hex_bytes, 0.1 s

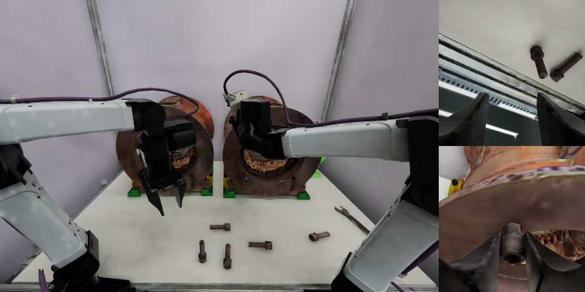R 101 186 609, 3 2 100, 91 -41 -2, 21. L -133 324 382, -2 99 15, 82 -6 56, 44. Camera 500, 0 37 93, 100 0 0

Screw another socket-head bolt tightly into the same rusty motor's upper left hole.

81F8207FF80C812A5CFFF80080080080080080080E
